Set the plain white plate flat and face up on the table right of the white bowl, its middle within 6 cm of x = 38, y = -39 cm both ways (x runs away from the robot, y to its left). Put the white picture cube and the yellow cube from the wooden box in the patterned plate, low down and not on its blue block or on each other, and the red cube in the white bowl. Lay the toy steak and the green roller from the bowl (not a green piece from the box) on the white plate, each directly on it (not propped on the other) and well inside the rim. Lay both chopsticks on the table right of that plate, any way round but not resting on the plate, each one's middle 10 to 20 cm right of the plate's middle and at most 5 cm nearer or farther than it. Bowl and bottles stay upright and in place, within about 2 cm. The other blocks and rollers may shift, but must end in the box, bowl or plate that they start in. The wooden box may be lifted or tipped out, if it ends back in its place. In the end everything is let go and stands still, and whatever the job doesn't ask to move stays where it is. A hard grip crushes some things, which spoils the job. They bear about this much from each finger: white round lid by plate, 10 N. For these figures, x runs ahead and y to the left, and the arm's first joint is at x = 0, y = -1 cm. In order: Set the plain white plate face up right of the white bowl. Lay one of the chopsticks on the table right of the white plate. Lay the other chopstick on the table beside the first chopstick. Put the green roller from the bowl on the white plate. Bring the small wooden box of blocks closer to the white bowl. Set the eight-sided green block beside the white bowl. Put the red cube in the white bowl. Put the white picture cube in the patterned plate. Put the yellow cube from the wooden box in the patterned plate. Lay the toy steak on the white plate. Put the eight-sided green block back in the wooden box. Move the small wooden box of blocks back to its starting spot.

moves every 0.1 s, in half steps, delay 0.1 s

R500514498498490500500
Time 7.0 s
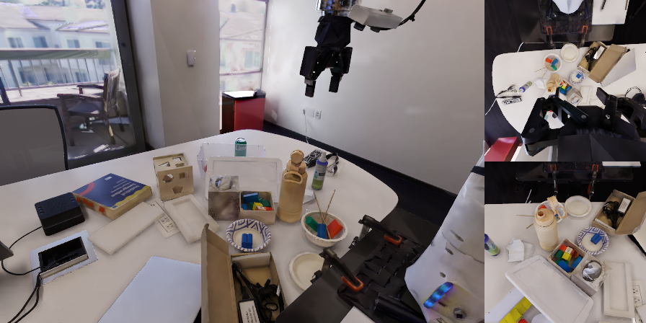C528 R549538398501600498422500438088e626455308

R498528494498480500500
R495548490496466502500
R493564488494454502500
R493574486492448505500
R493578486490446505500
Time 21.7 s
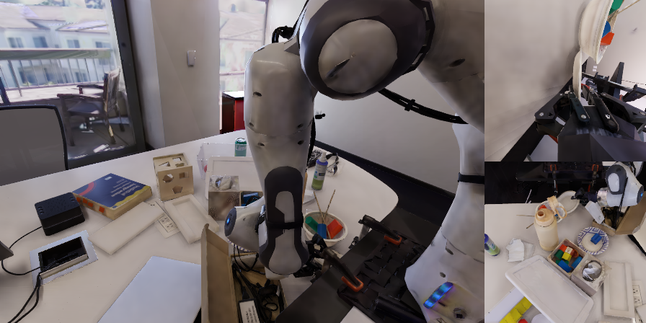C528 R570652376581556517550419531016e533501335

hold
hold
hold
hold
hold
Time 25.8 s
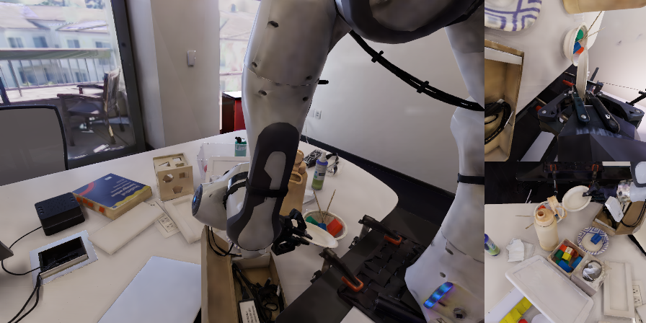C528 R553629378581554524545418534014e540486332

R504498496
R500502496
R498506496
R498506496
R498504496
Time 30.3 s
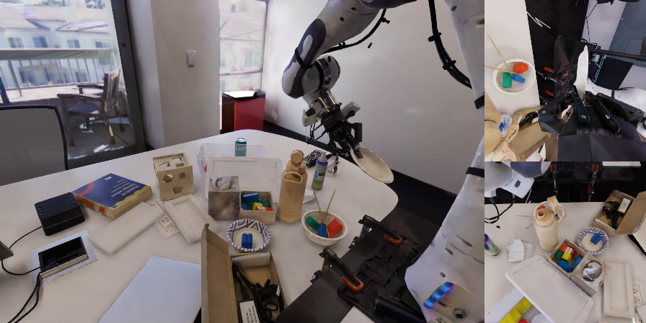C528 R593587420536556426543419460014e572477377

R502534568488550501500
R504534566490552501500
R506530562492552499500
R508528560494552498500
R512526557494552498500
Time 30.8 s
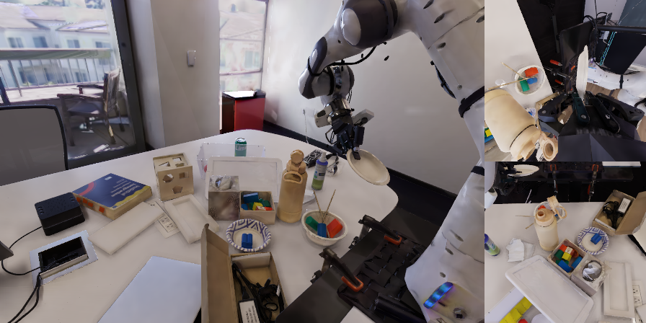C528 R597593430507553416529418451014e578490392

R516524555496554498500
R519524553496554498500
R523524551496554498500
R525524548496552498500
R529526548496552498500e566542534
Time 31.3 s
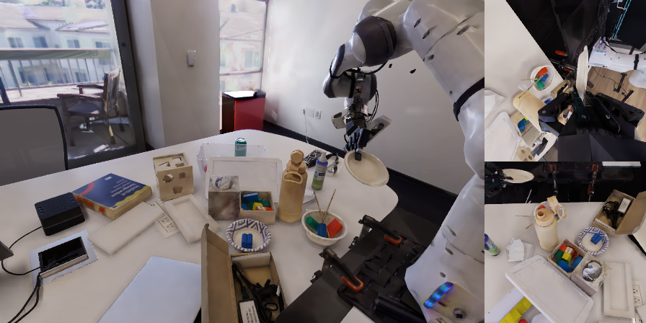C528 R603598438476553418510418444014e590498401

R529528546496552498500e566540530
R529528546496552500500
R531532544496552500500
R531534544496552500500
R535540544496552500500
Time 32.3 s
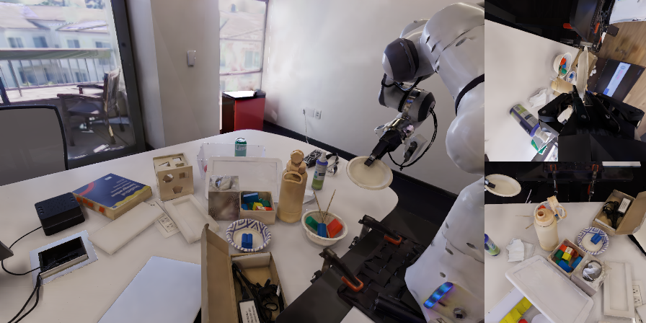C528 R621610451428551453472417453014e614507406

R546582535498554496500
R540588533498554496500
R522568525498538498500
R509574521500536498500
R498582524500538496500
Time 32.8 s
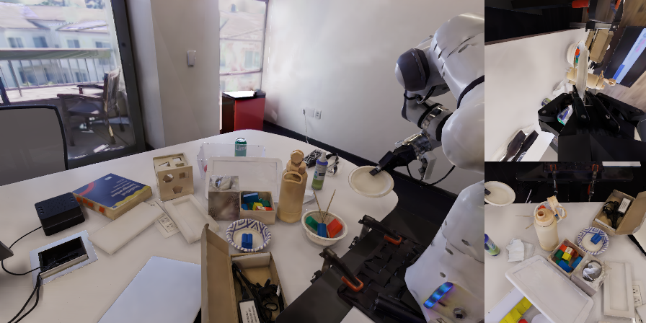C528 R630623456417551477458417464014e622512407

R493572522500534496500
R489572515500532496500
R489566513500530498500
R491562513500528498500
R493556510500526498500
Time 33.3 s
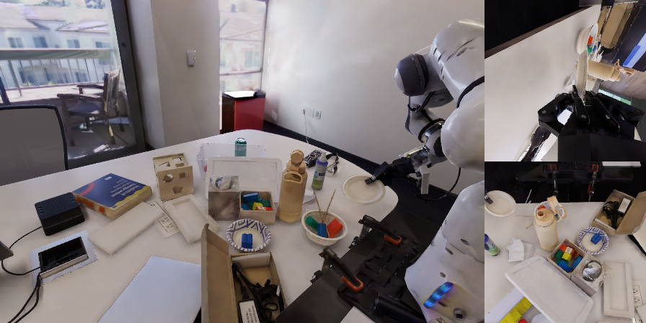C528 R628635459415552494451417473014e623515407

R495544508500520498500
R495538508500516498500
R495534508500514496500
R497532508500514496500e502502500
R496532506500512496500e504504500
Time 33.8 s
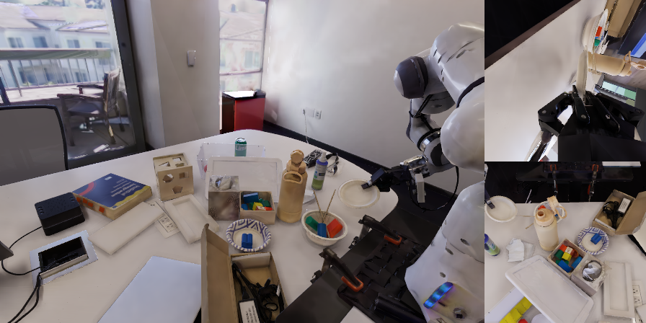C528 R628641460415552503449417477014e624516408

R496530504500512498500
R496528504500514498500
R496524502500512498500
R498520500500508498500
R498516500
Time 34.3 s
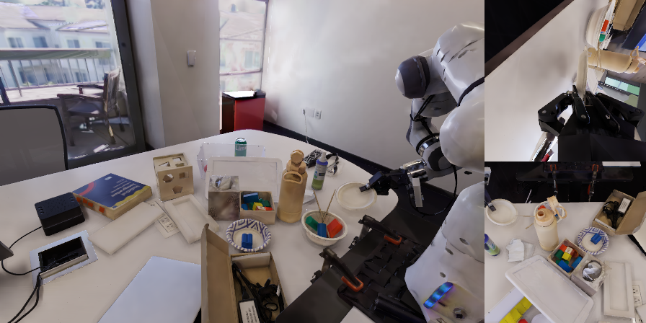C528 R627644461415552508448417480014e625517407

R500514502
R500514502
R500514502
R500512500
R500510498
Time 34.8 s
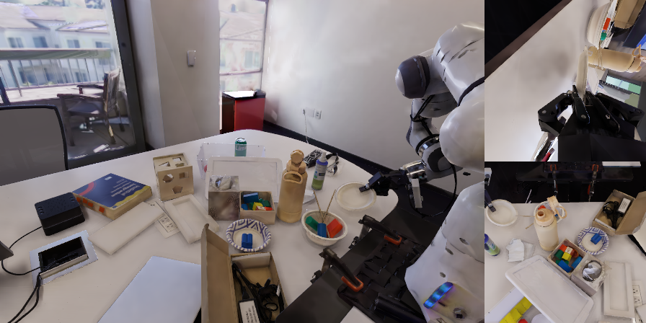C528 R627644461415552509447417480014e625517407

R498506498
R498504498
hold
hold
hold
hold
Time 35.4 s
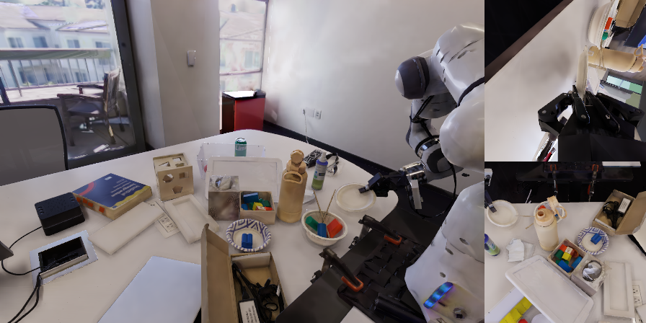C528 R627645461415552509447418481014e625518408

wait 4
R504516500498500502500
R504530500496500504500
R504530500
R504536504496498506515
R505536510499498508515
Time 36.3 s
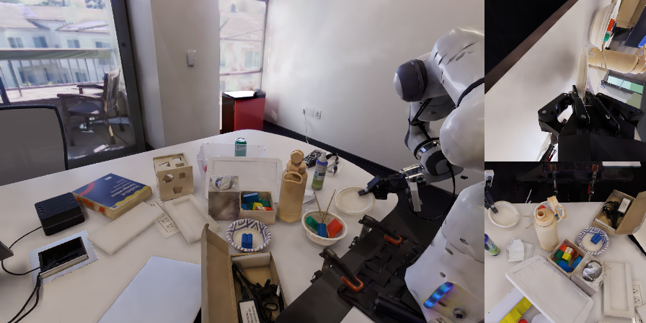C528 R626649460415553508447417482016e625520408

R507530512499500510512
R507526516499500510500
R507520516499500510500
R507512518499500510500
R507508518499500510500
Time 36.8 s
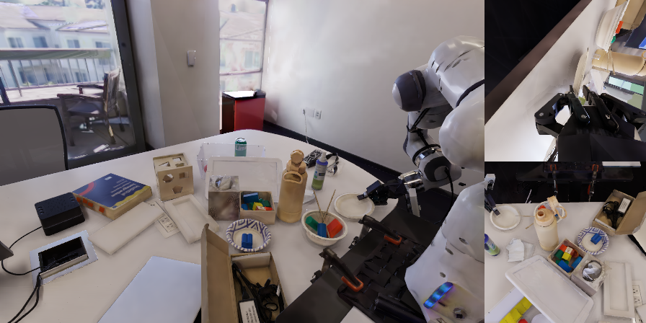C528 R628655460415552507447417482029e626526408

R507508518499500508500
R507510518499500508500
R505506516499502508500
R503502514499502508500
R501498512499502510500
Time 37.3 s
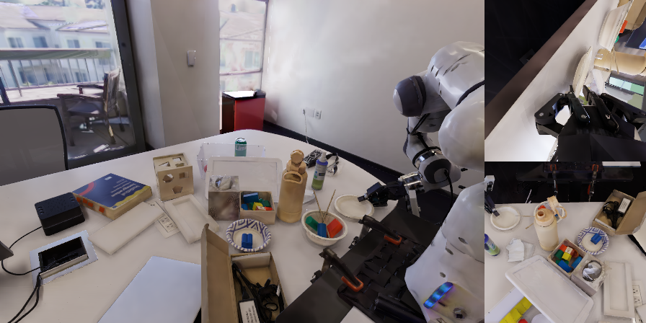C528 R629657461415553507447417482029e628529408

R501496512499502510500
R499494512499500510500
R501496510500500506500
R502498504
hold
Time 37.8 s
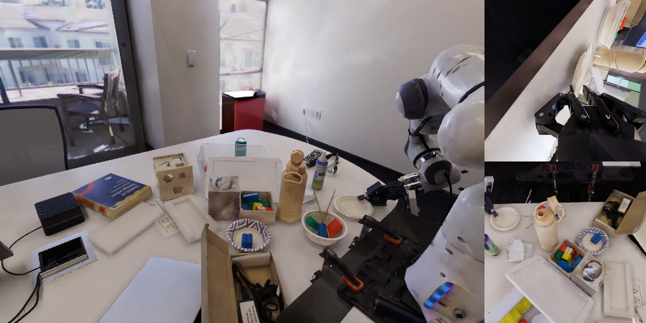C528 R629657463413549509450415482029e629531408

hold
R498500496
R498500496
R500500496
hold
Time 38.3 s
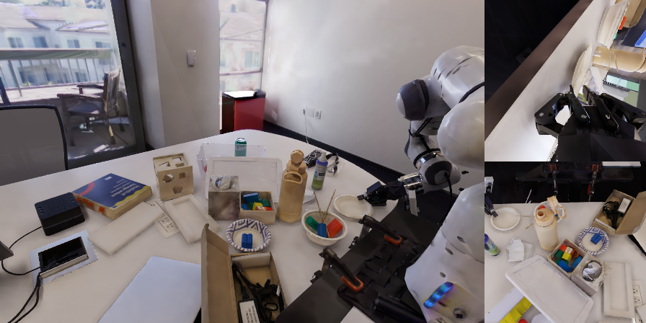C528 R629657463413549508450415482029e630531408

hold
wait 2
R510498505502500494500
R523500511503500490500
R535500516507500484500
R543500517509500479500
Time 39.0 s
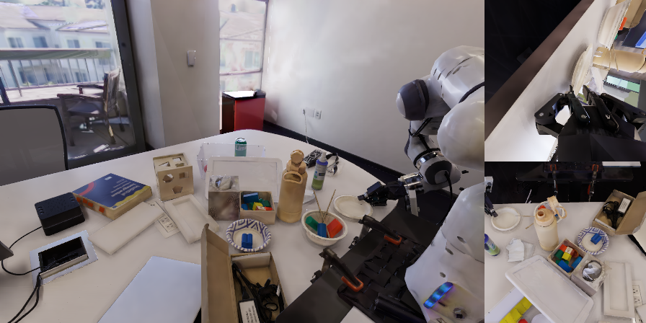C528 R631657463414551508449416482029e630531408

R545498519511500477500
R543496519513498477500
R533474516511498479500
R527452510509498483500
R491434491507498482500
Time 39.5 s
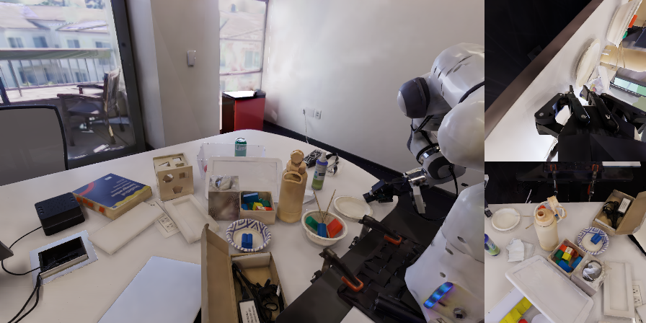C528 R638655468419558510441422479029e628526408

R462424470505500478500
R435426454502500474500
R418430443502500472500
R414434435502500472500
R415438429502502472500e401354456
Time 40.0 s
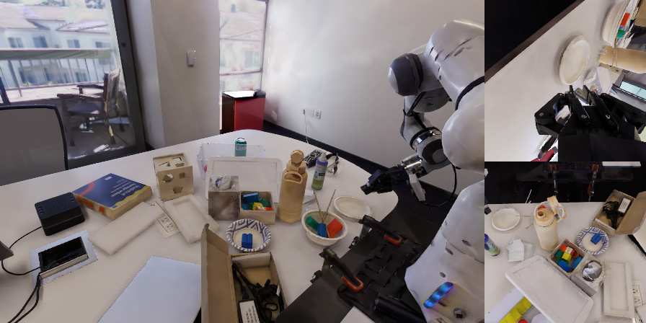C528 R627644464429570508430431479029e614509406

R419440427504502472500e410360446
R423438425504502474500
R421440425504502474500
R419444423504504474500
R419448423502504474500
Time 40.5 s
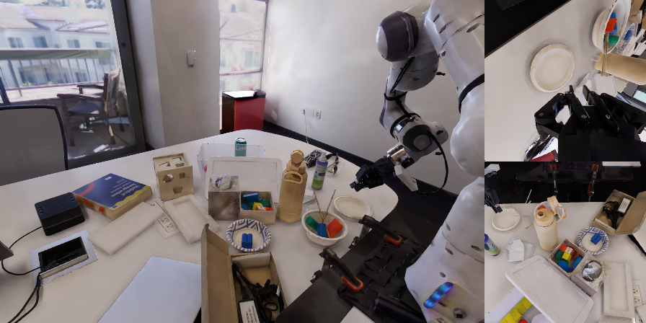C528 R614637457440579508421442478029e601493400

R444458437503504482500
R446464437501506482500
R446468439503508480500
R438470434502508476500
R426474433500508476500
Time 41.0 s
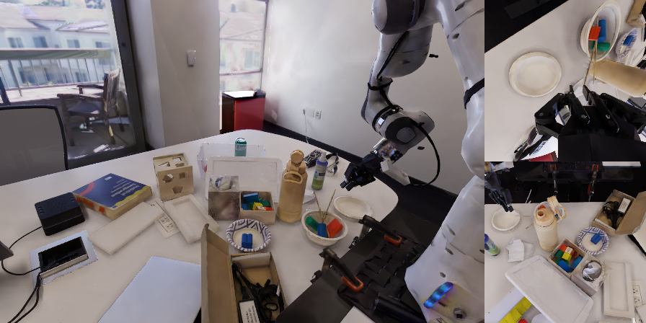C528 R602633449450586508415453478029e590481390

R424478435500506476500
R432484440501506480500
R446488445501506482500
R467490454501506486500
R479492461501506490500
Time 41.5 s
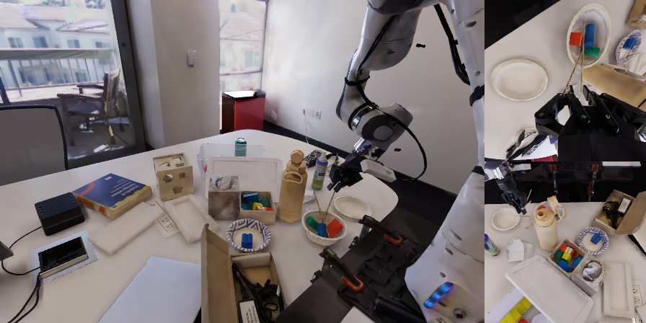C528 R588632442461592507409464478029e581476382

R486494465501506490500
R488494469501506492500
R486496469501506492500
R486494469501506492500
R488494469501504492500
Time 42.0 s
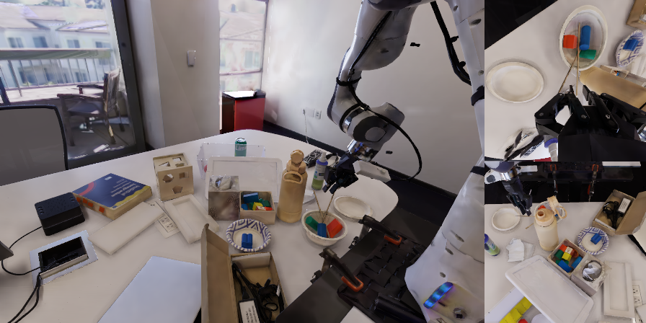C528 R584632441465593508408467479029e579475380

R488494469501504492500
R492494472501504492500
R498492474502506494500
R504492476502506496500e509482485
R506492476502504496500
